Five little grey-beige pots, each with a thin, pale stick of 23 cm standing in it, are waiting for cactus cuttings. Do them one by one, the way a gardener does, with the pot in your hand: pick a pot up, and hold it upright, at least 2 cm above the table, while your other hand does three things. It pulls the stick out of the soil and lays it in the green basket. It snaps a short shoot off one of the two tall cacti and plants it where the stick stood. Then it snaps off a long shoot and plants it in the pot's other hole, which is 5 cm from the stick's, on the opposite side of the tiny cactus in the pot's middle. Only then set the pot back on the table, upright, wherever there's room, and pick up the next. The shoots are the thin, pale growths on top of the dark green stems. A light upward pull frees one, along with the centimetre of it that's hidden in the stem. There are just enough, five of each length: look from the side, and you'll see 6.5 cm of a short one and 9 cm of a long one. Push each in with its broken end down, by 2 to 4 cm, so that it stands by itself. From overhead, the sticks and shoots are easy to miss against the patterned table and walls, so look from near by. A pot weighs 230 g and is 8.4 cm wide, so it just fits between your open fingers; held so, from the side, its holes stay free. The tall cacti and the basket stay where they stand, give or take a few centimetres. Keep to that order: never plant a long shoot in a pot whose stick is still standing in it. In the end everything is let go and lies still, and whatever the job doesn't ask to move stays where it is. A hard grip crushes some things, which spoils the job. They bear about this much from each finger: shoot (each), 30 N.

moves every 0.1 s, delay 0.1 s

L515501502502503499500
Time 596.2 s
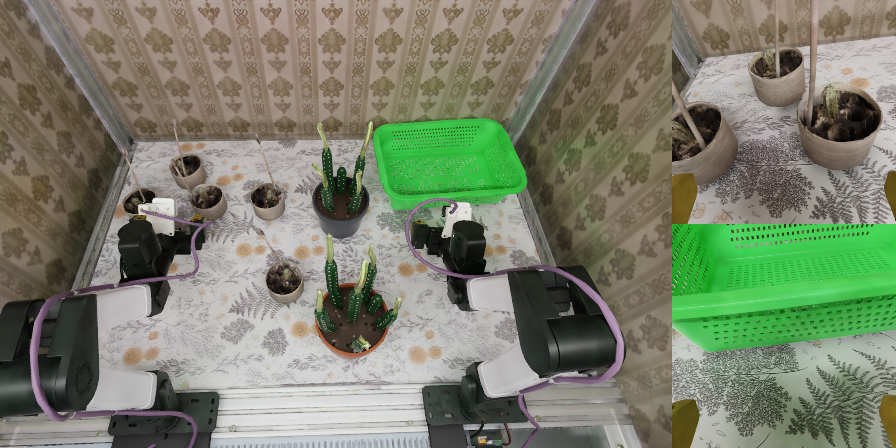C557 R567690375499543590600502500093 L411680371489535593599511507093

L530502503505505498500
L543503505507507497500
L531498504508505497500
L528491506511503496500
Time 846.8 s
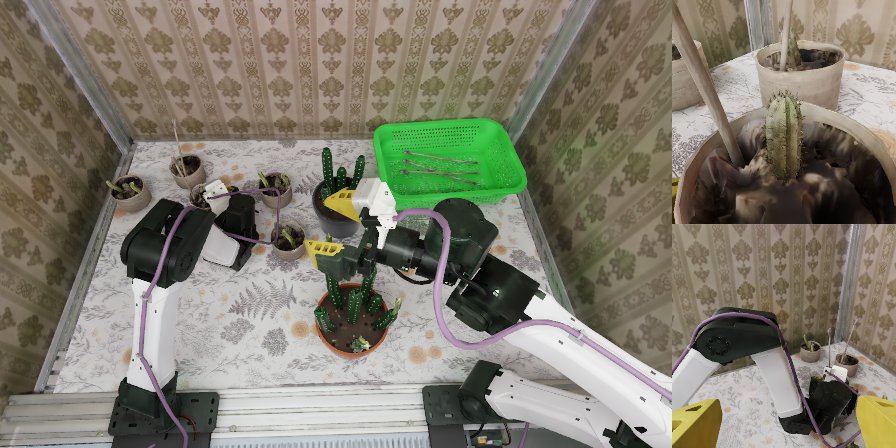C557 R495611324407505536536500593069 L420697396434520572574503567083

R499497499 L518446475504519499490
R500497499 L523457468503524500490
R500497500 L529459469505527500490
R500497500 L535454472508529498490
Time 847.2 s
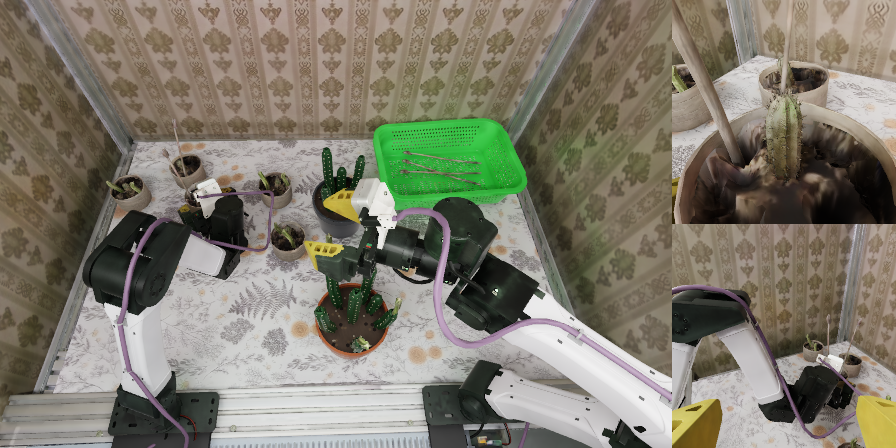C557 R495611323406505535535500594069 L422689388446523581584505554083

R500497500 L536449473510530497490
R500497500 L536446474511531497490
R500497501 L536447473511531497490
R500497501 L537450471511531497490
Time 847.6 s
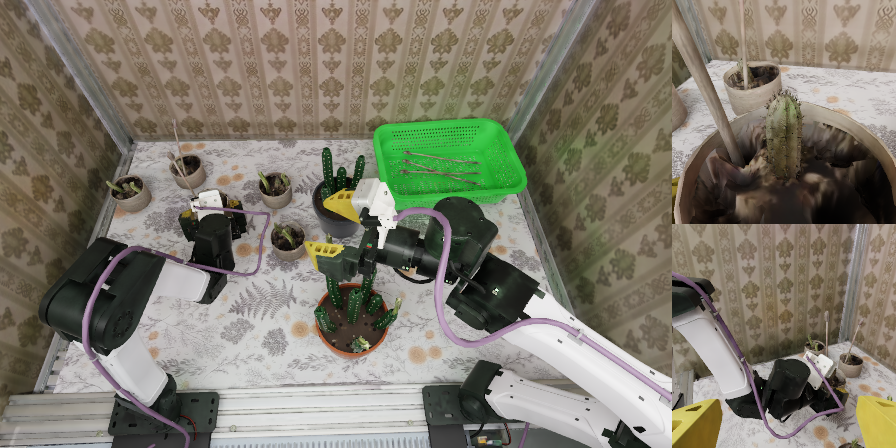C557 R495611323406505534534500594069 L430683380467525591594505532083

R500498501 L537453469509531497490
R500498500 L537458467507532498490
L537463465506532499490
L536467463505533500490
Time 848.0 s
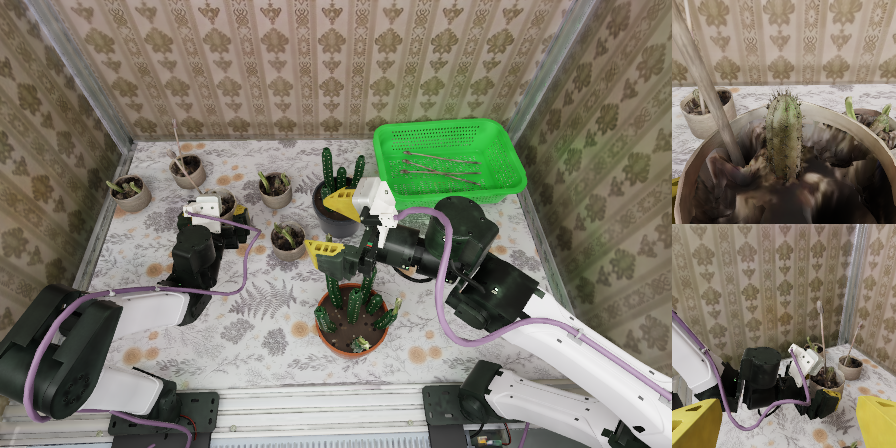C557 R495611324406504534534500594069 L438672372494521598600500506083

L535470462504532501490
L535471461503533501490
L533472460504532501490
L531475459503532501490
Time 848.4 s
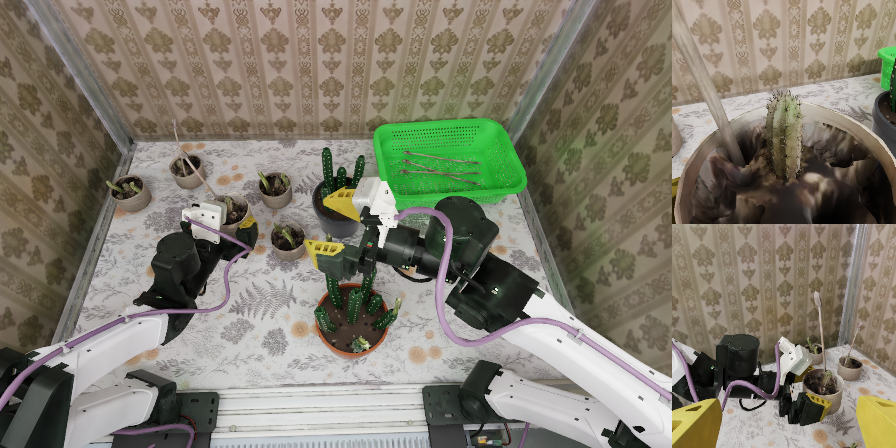C557 R495610324406504534534500594069 L449664362524519595597499475083

L532475458503532501490
L532475457503532501490
L532470458504532500490
L524469469506524499490
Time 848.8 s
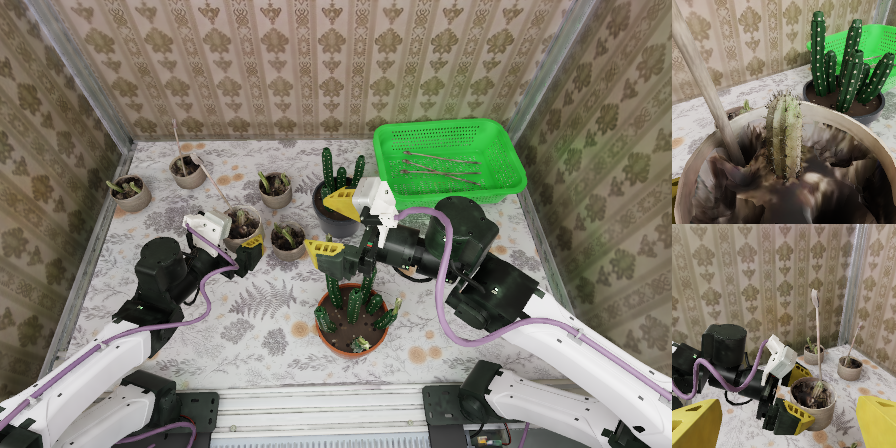C557 R495610324406504534534500594069 L458660350553523582584498446083

L522464472508523498490
L520463473509521497490
L519462473509521497490
L515463479510516497490
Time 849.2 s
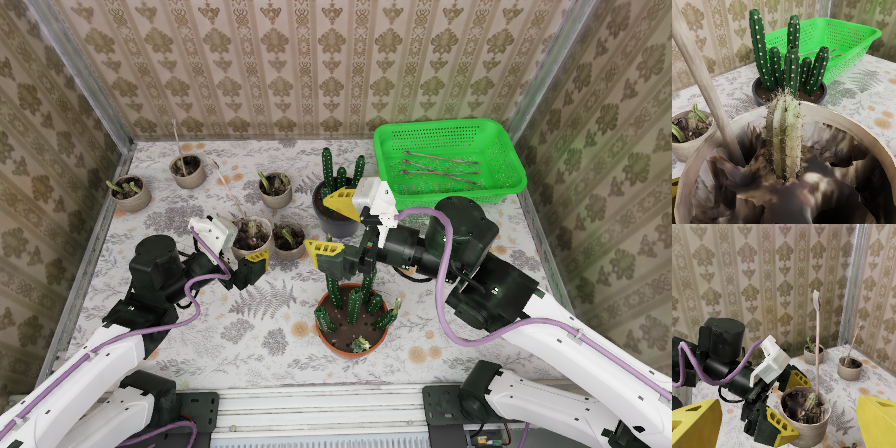C557 R495610324406504534534500594069 L464658343568525569572495430083

L513465481510514497490
L511467482510513497490
L510468482510512497490
L510466483510512497490
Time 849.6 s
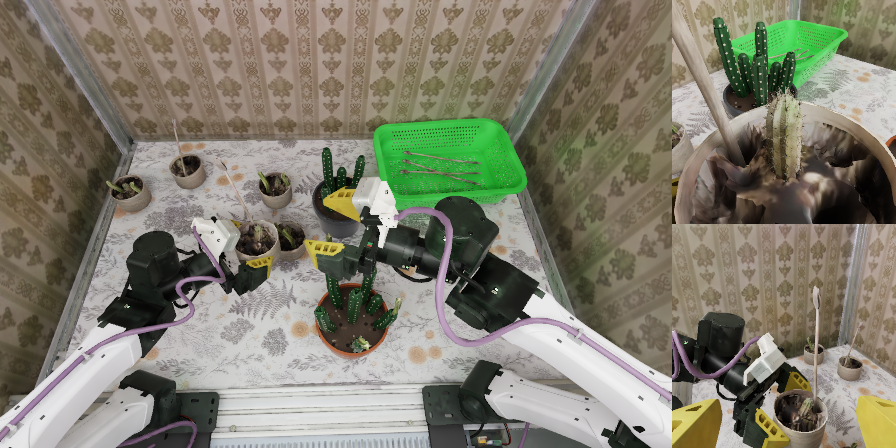C557 R495610324406504534534500594069 L468656339576525560563494423083

L509466484511511497490
L509467484511510497490
L508469484510510497490
L508469484510510497490
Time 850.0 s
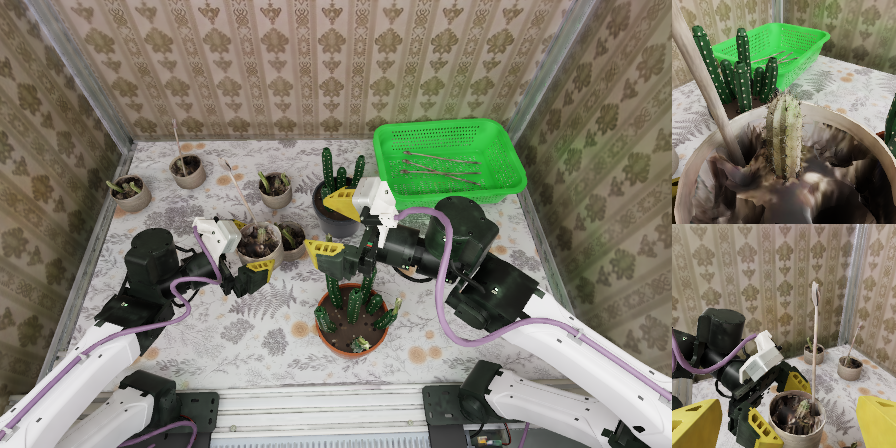C557 R495611324406504534534500594069 L469654337580524555558494419083

L506470487510508497490
L505471489510507497490
L504473490510505497490
L504473491510505497490
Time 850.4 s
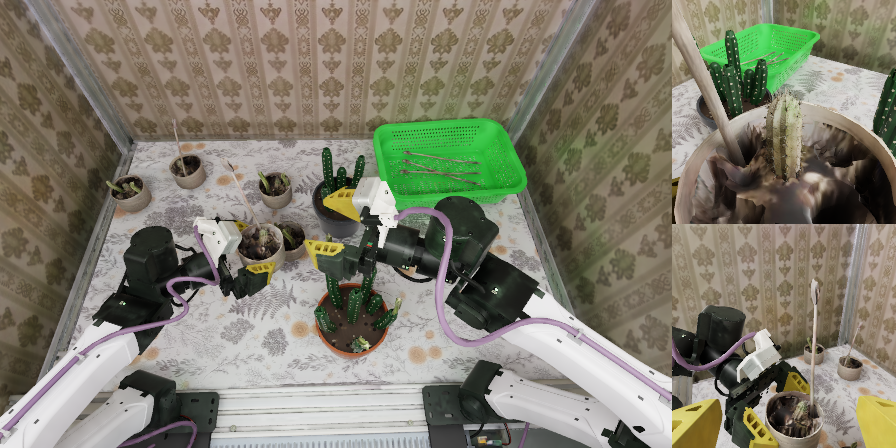C557 R495611324406504534534500594069 L470653336582524552555494416083

L504473492510504497490
L503473492510504497490
L502476493509504497490
L502485495506503498490
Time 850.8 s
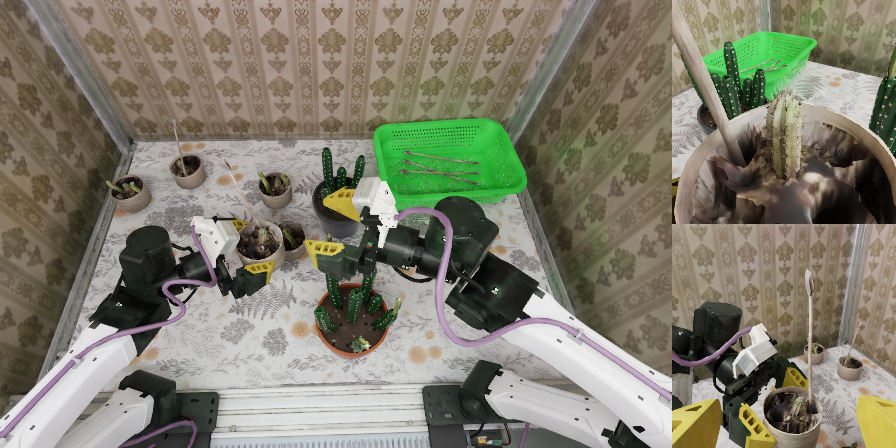C557 R495611324406504534534500594069 L471649335583521552553497415083

L502494498503502499490
hold
hold
hold
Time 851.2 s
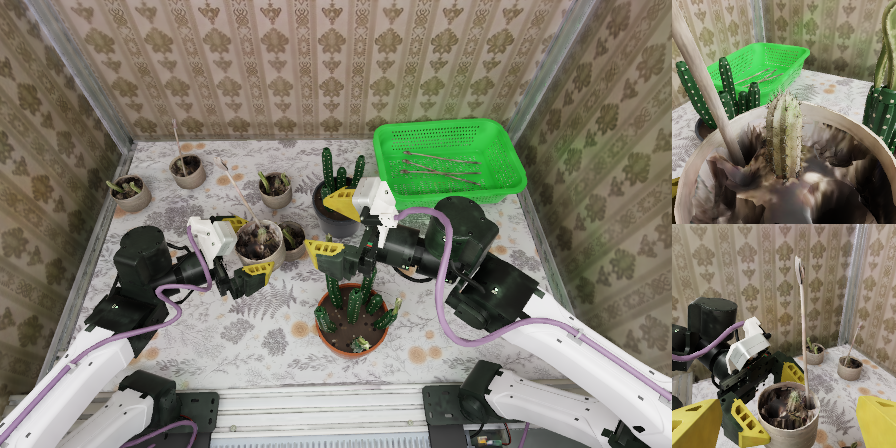C557 R495611324406504534534500594069 L471646333585518550551499414083

hold
hold
hold
hold
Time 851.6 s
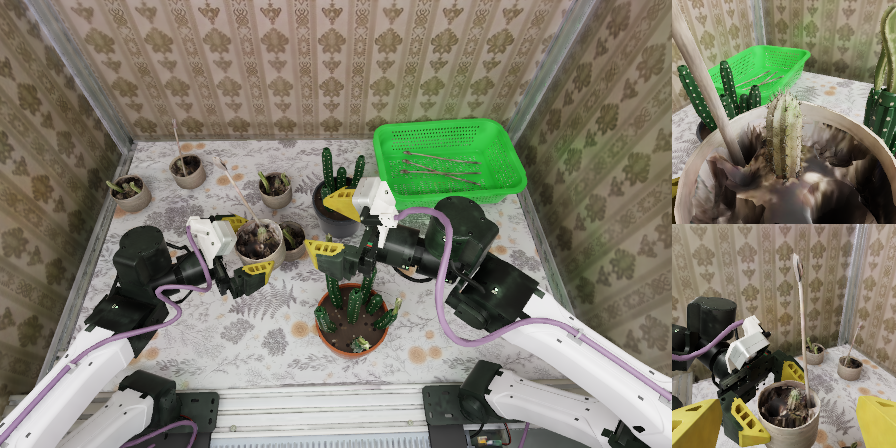C557 R495611324406504534534500594069 L471646334585517550551500414083

L500502501
L500502501
L500503501
R488497508503501501495 L500503500
R476494517505501502495 L500502500
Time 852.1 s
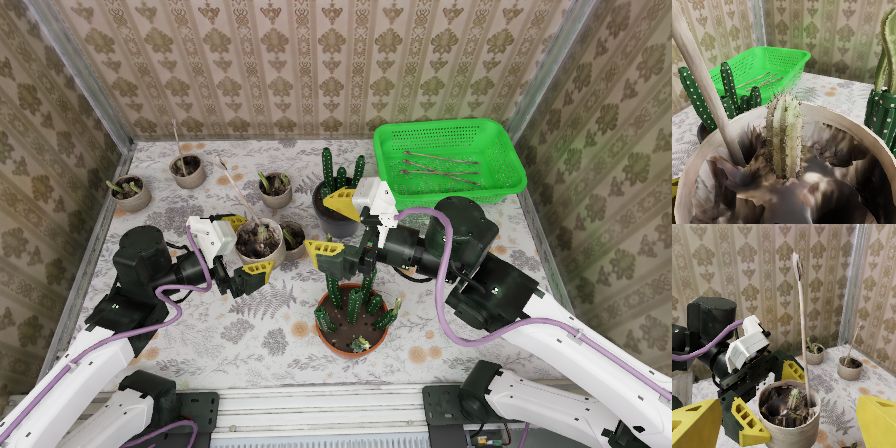C557 R495611324406504534534500594068 L471646334585517550551501414083

R468491523507502503490
R464485524509502505490
R462480525510503506490
R467468521511502509490
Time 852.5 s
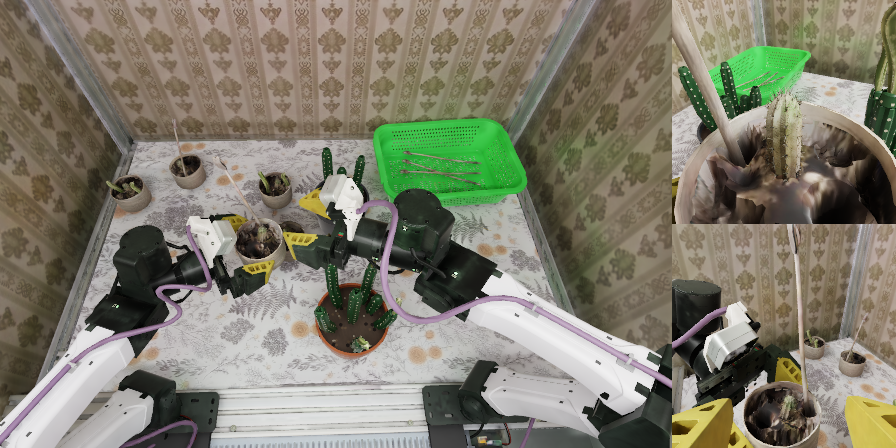C557 R486617329406508534534499594057 L471646334585517550551500414083

R466467521511502509490
R464471522509502508490
R464476521508502507490
R467479519506502506490
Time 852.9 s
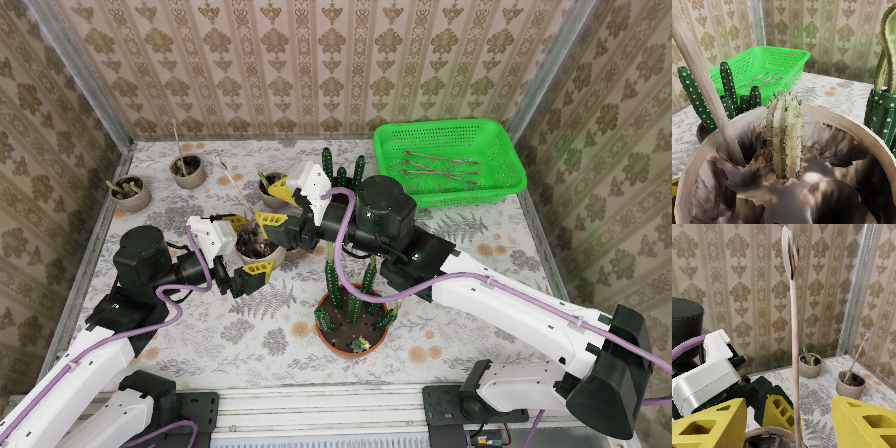C557 R473616336406503534533494594041 L471646334585517550551500414083

R470482516504502504493
R476481511504501504500
R481482507503501504500
R488484504503501504495
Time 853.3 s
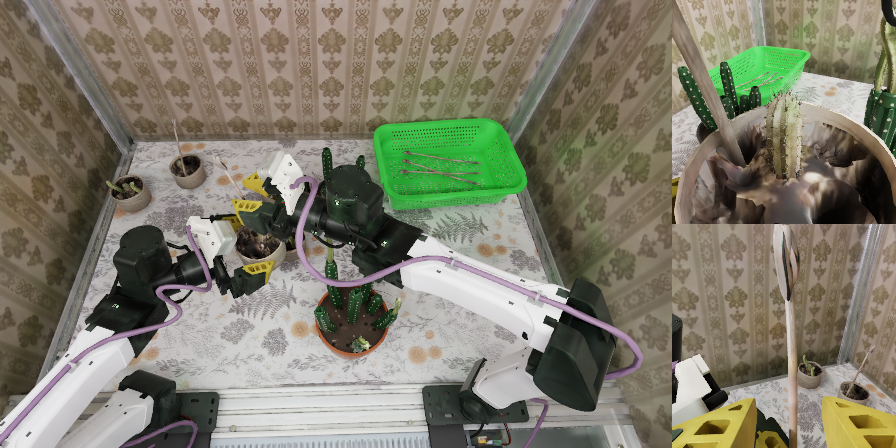C557 R464616340406502533533493594032 L471646334585517550551500414083

R492484503503501504495
R495483503503501504490
R495483503503501504490
R495483503503501504490
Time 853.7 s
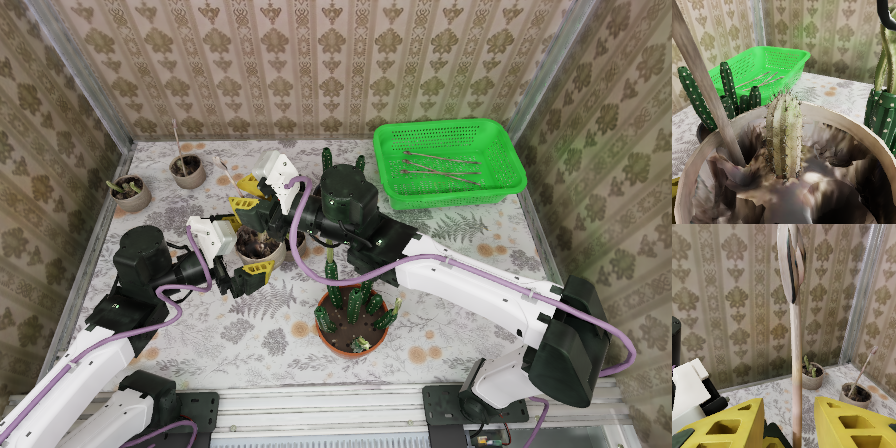C557 R463616340406502533533493594024 L471646334585517550551500414083

R495484503503501504490
R496487502502501503491
R498493501501501502494
R499497501501501500495
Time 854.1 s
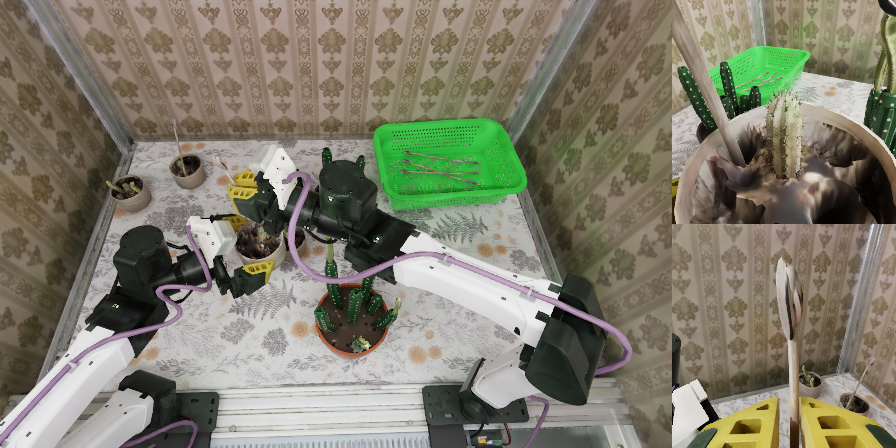C557 R462612340406499534534492594007 L471646334585517550551500414083

R500500501500501500495
hold
hold
hold
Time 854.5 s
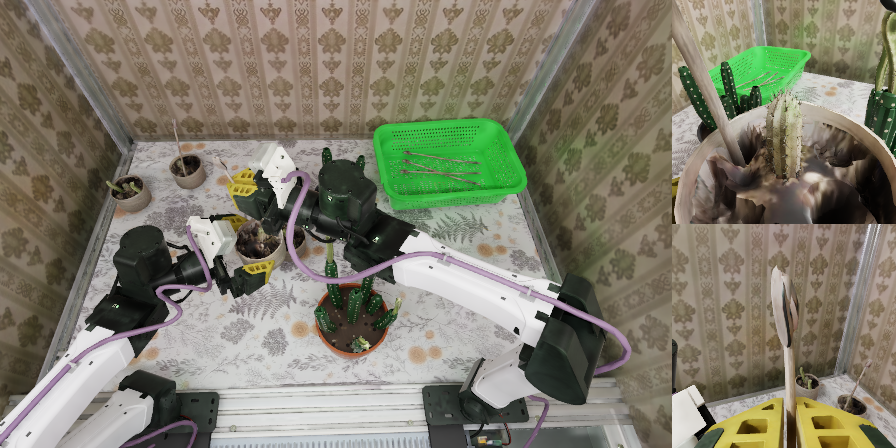C557 R462611341406498535535492593004 L471646334585517550551501414083

R500500499500500500505
R498487499
R497473498
R497461497
R498461497
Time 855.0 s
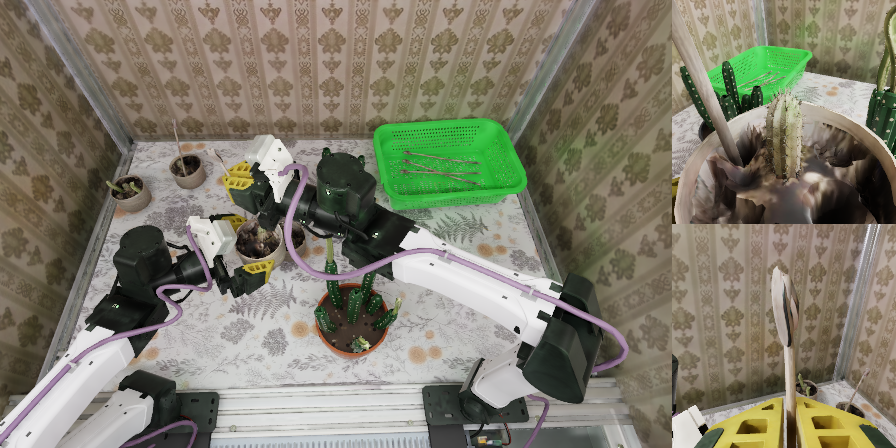C557 R461608341406497535535492593004 L471646334584517551552501414083

R505477506497502493500
R510496517496505486500
R518522528495508481500
R525539536495510478500
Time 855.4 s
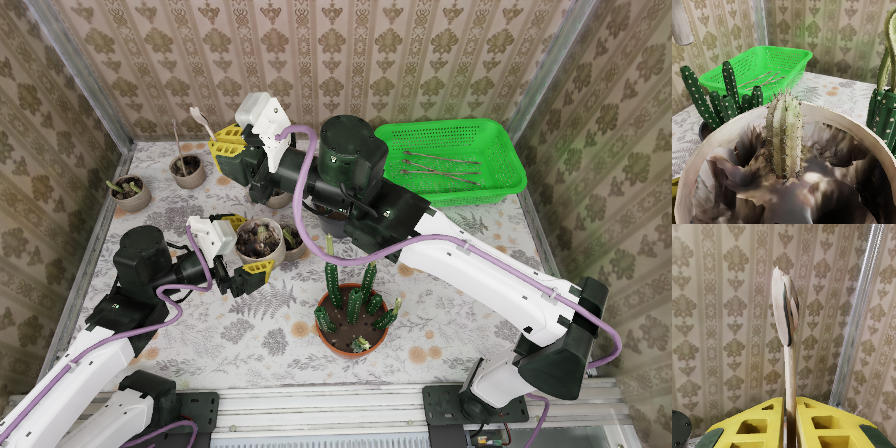C557 R462588340407491535536488593004 L471646334584517551552501414083

R530549540495511477500
R523542529496508481500
R524536525497507483500
R526534525497507483500
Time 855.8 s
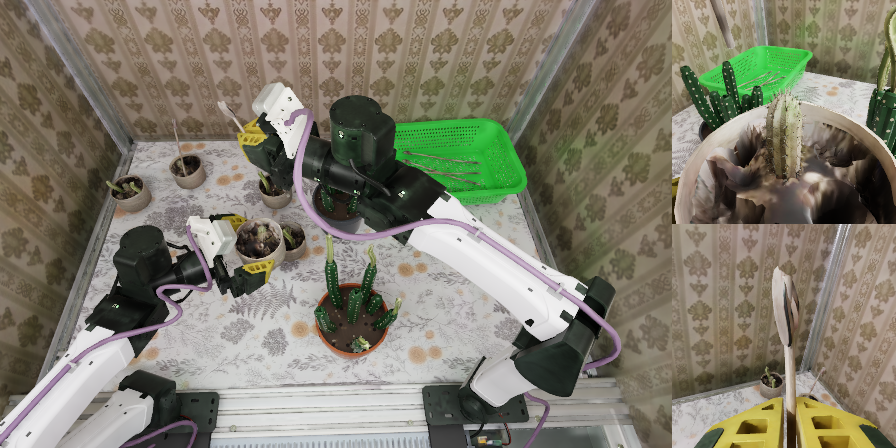C557 R469596351410506544542482589004 L471646334584517551552501414083

R532536531497509482500
R527530524497507485500
R527532522497506485500
R528534523497506485500
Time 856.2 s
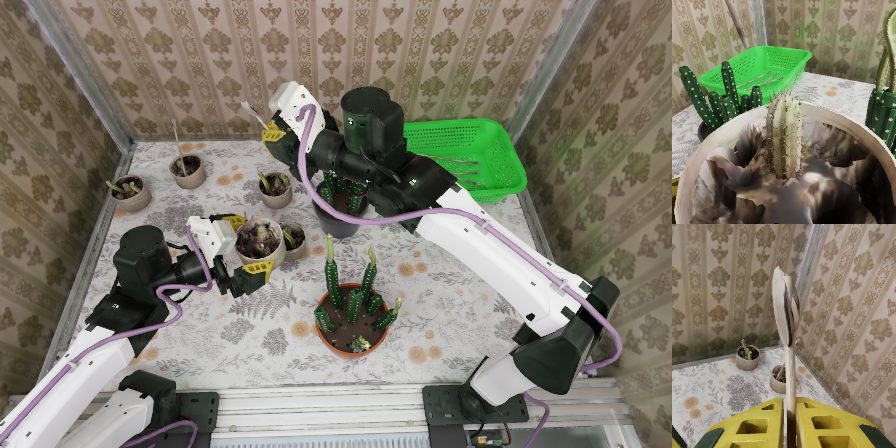C557 R476602359415517551546476585004 L471646334584517551551501414083

R533537527496507484500
R527533522496506486500
R527536520495505485500
R530536519495505485500
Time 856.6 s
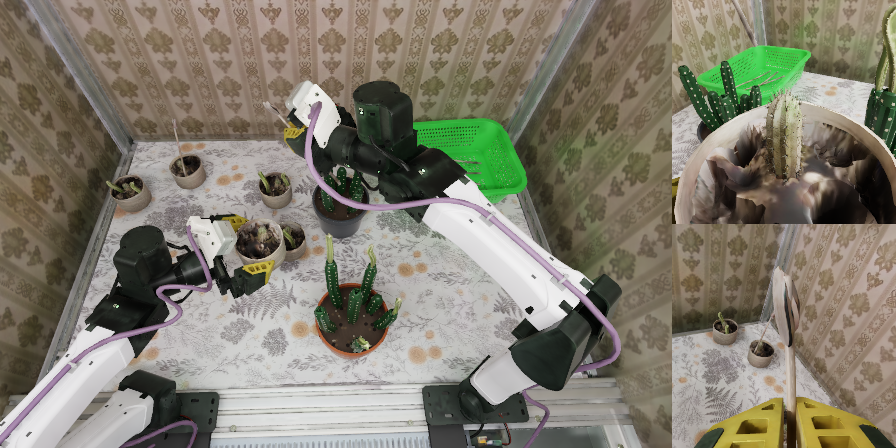C557 R483608366421525556549470582004 L471646334585517550551500414083

R536538523495506484500
R530533518495505487500
R529535517494504487500
R530537518494504486500
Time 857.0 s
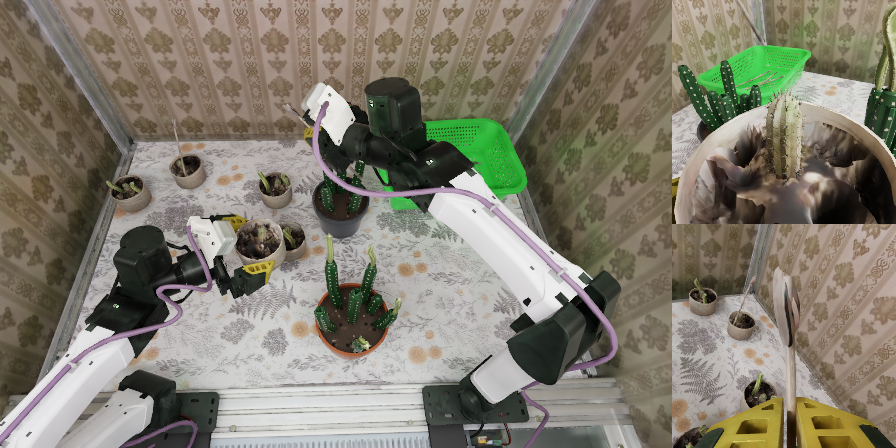C557 R491614373428533560550465579004 L471646334585518550551500414083

R535540522493505485500
R529534516493504488500
R530533515494504488500
R531531515494503488500
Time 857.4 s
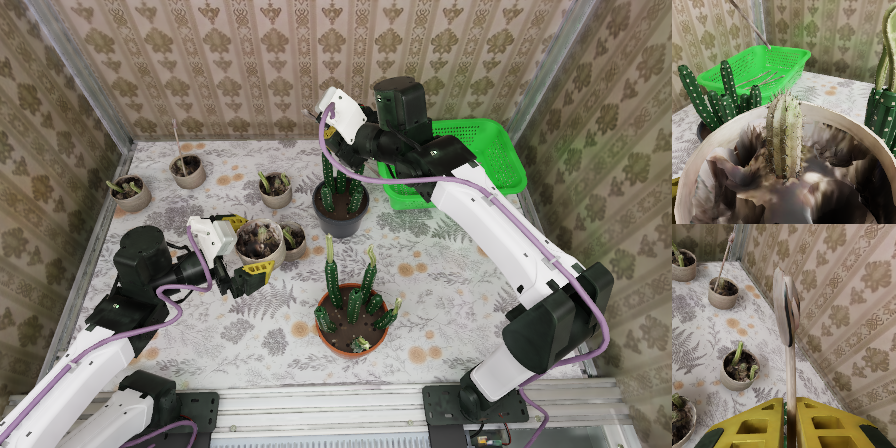C557 R499622380435542563549461578004 L471646334585518550551500414083

R537534520494504487500
R531531516494504489500
R530532515494503489500
R530531515494503489500
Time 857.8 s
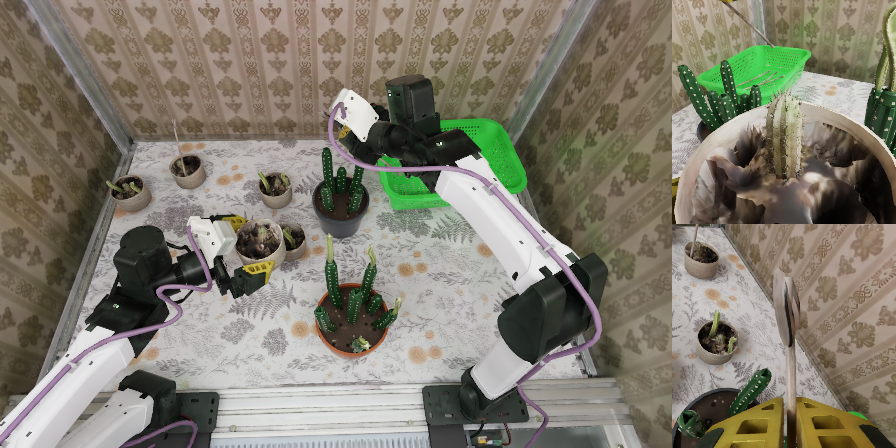C557 R507629387442549565549457576004 L471646334585518550551500414083

R536534519494504488500
R531530515494504490500
R531530514494503490500
R531529515495503490500
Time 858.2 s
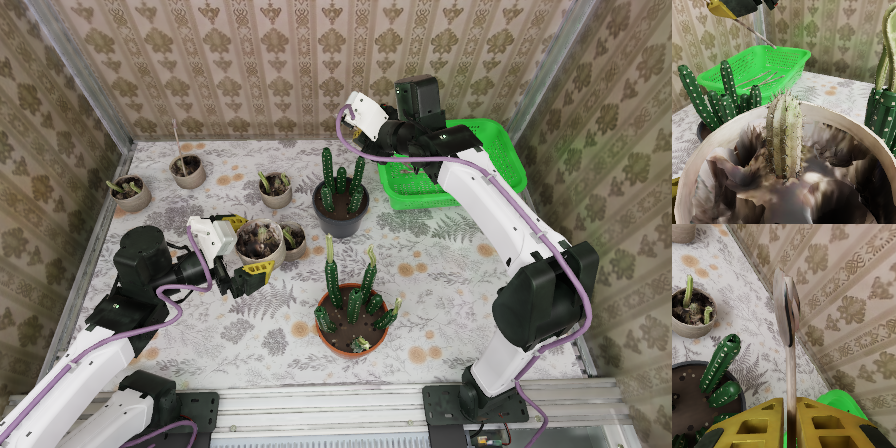C557 R514636394449554567547453574004 L471646334585518550551500414083

R536531519495503489500
R531529514494503491500
R531530513494503491500
R531531513493503491500
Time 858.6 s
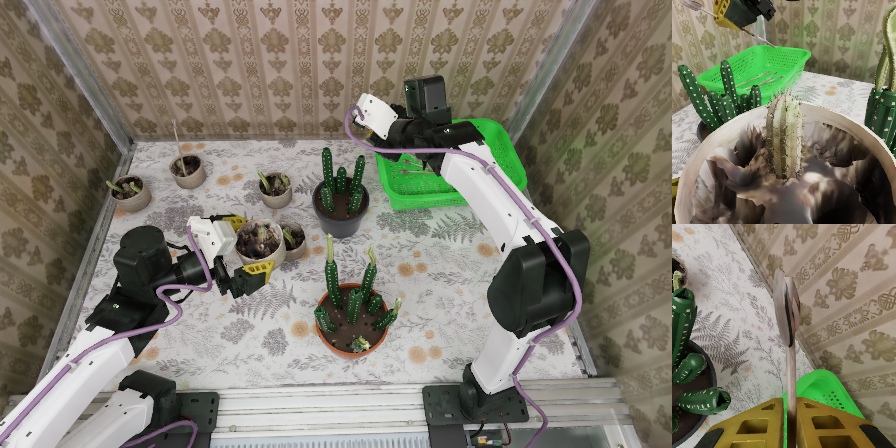C557 R522641401455558568546449573004 L471646334585518550551500414083

R536533516493504490500
R531530512493503492500
R531533510492503492500
R531534510492503492500
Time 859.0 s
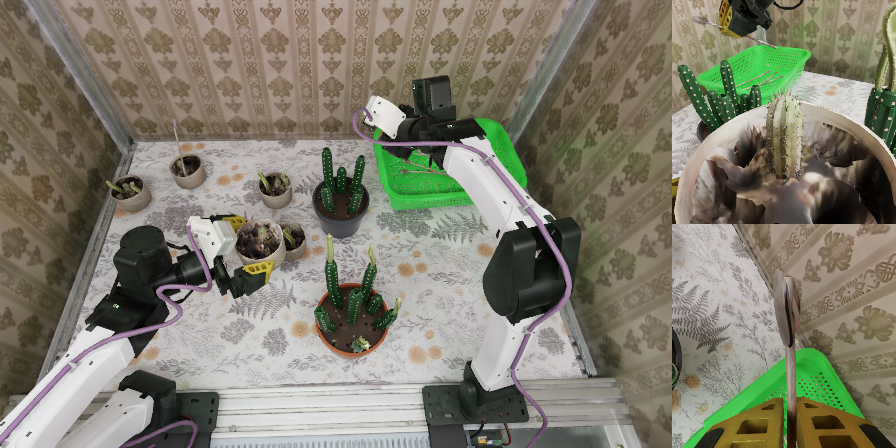C557 R529648407462562569544446572004 L471646334585518550551500414083

R535536514492504491500
R530532509492503493500
R531534509492504493500
R532534509492503493500
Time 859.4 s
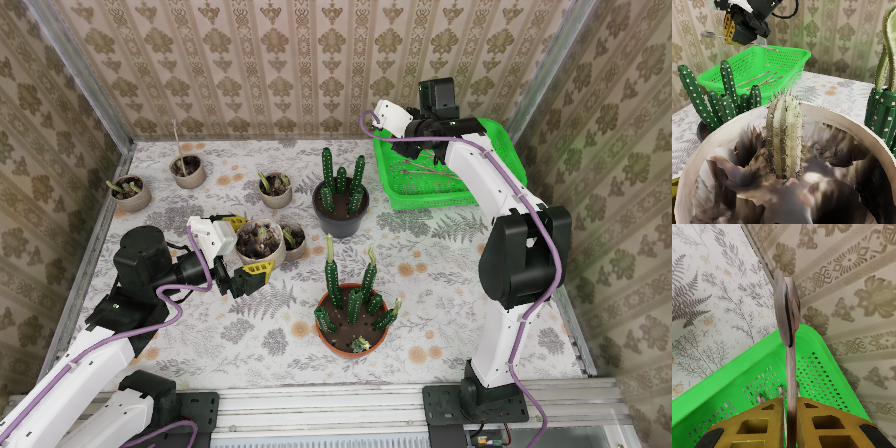C557 R537656414469566569542445572004 L471646334585518550551500414083

R535537512492504492500
R531533508492504494500
R531535507491504494500
R531535508492504494500
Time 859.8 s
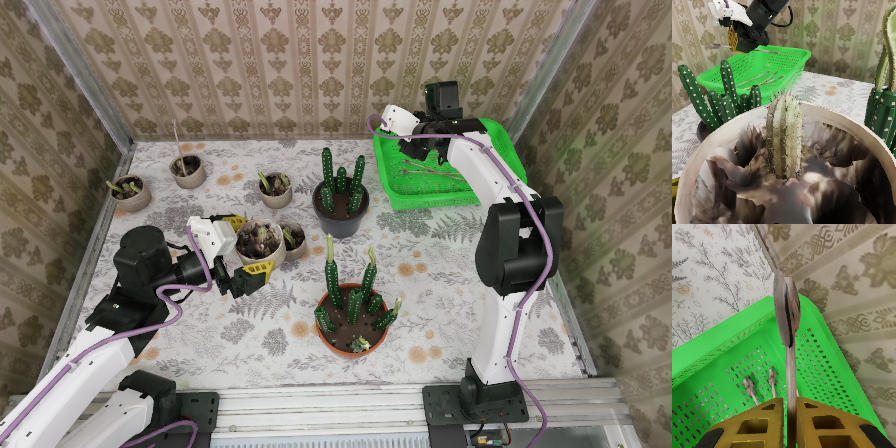C557 R544663419475569568541444572004 L471646334585518550551500414083

R534538511492504494500
R530535505491504495500
R531536506491504495500
R531535508491503495500
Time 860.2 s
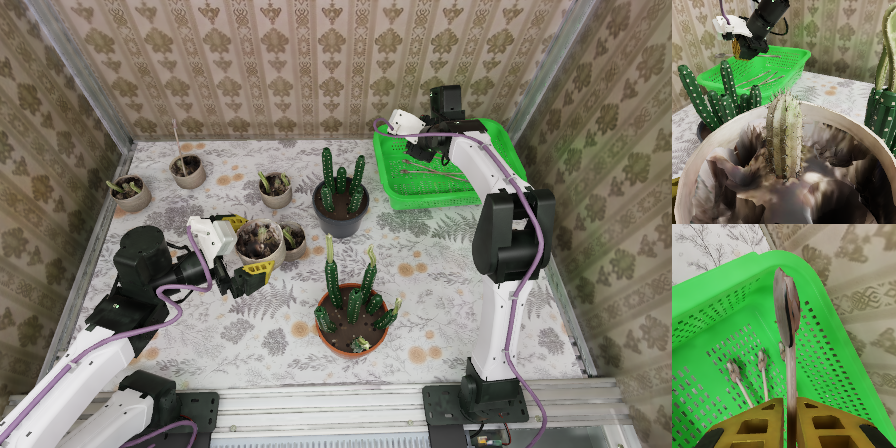C557 R552672424482573566540444572004 L471646334585518550551500414083

R534539510490504494500
R530536503490504496500
R525542496489503496500
R519541493490502498500
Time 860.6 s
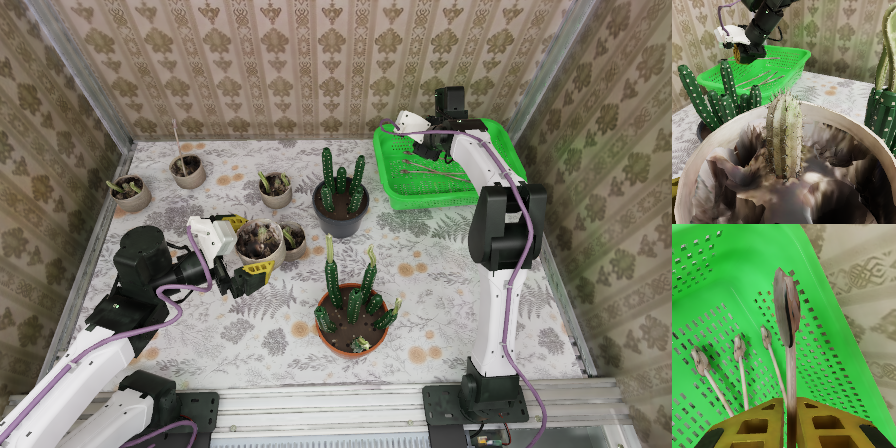C557 R559678431488574566539443572004 L471646334585518550551500414083

R516541494491502498500
R516538495492502499500
R514534495494502499500
R512530494495502500500
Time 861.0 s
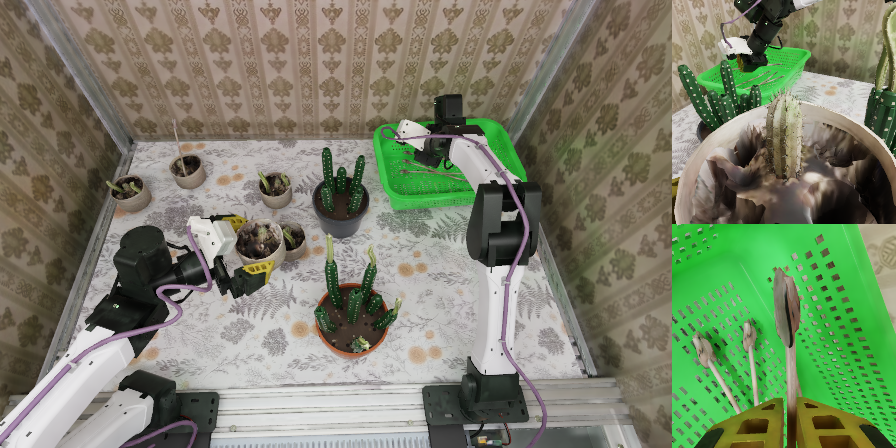C557 R561686431490577563538445574004 L471646334585518550551500414083

R510529493495501500500
R510533491494501500500
R510535490493501500500
R510537489492502501500
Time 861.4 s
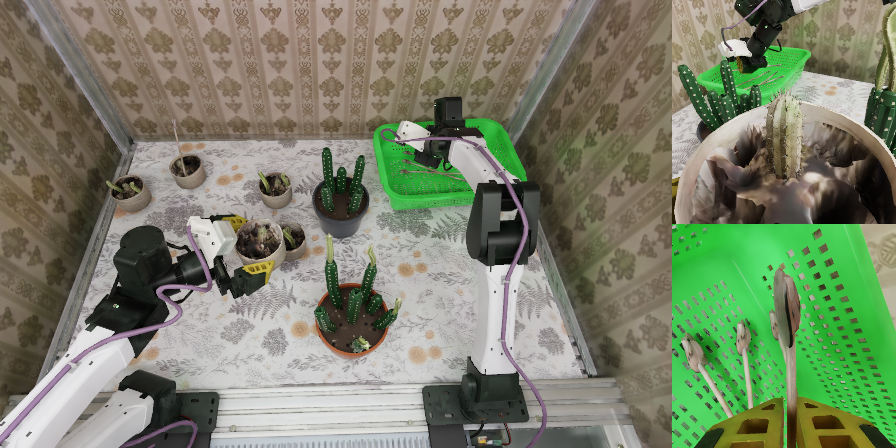C557 R561688432490576564538443573004 L471646334585518550551500414083

R510536489492502501500
R510535488493502501500
R510532488493502501500
R510528488493502501500
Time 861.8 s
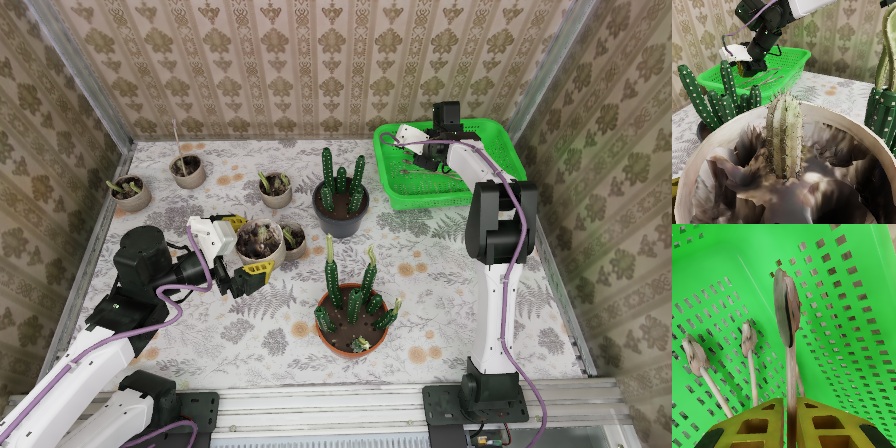C557 R561691432490576564538443573004 L471646334585518550551500414083

R510524489493502501500
R510524488493502501500
R510524488493502501500
R510524488493502501500
